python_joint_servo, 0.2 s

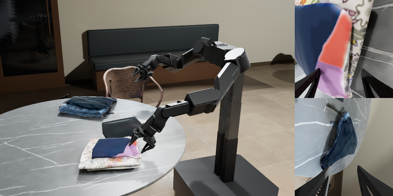R joints -27 55 19 -111 10 51 29, 594 -311 201, 83 17 -53, 52 11 85, 47. L joints 62 -32 -47 35 -48 -46 17, 783 401 60, 61 -9 -79, -78 11 -62, 74. Torso joints 80. Base. Camera 1158 1756 837, -29 -90 -34, -95 30 0
right.servo_j([-0.478, 0.961, 0.326, -1.943, 0.168, 0.898, 0.505])
right.gripper.move(0.047)
left.servo_j([1.081, -0.550, -0.826, 0.619, -0.839, -0.800, 0.297])
left.gripper.move(0.074)
torso.move(0.080)
base.move(0.000, 0.000, 0.000)

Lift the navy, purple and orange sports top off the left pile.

right.gripper.move(0.046)
left.servo_j([1.052, -0.560, -0.815, 0.672, -0.823, -0.832, 0.253])
